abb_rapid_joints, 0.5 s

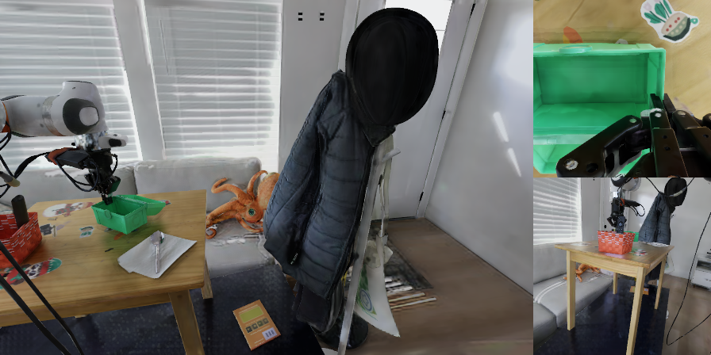R joints 19 32 -17 -70 8 100 26, 700 98 75, -4 0 -100, 37 93 -1, 3. Camera 0 -419 463, 92 2 -39, 3 -100 1
MoveAbsJ [19.4,32.1,-16.5,-70.3,8.3,99.9,25.9], vmax, fine, tool0;
g_MoveTo 3.5;

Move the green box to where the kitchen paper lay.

MoveAbsJ [23.2,31.4,-20.5,-71.2,9.7,101.2,53.4], vmax, fine, tool0;
g_MoveTo 0.0;
